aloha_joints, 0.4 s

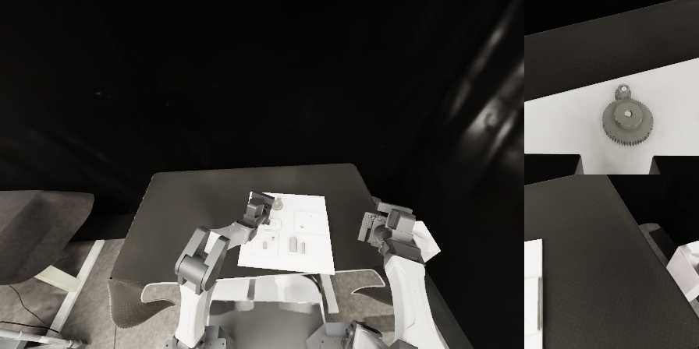R joints -23 66 54 -28 -3 -2, 299 -372 163, 72 -26 -64, -33 -94 0, 74. L joints -27 119 70 21 0 0, 490 6 34, 79 -39 -48, -45 -89 0, 11. Camera -58 20 865, 70 0 -72, -2 -100 -2
[-0.467, 2.084, 1.221, 0.368, -0.007, 0.006, 0.15, -0.406, 1.151, 0.937, -0.486, -0.049, -0.043, 1.00]

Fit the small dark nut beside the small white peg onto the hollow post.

[-0.468, 2.121, 1.416, 0.037, -0.009, 0.007, 0.00, -0.406, 1.151, 0.937, -0.486, -0.049, -0.043, 1.00]
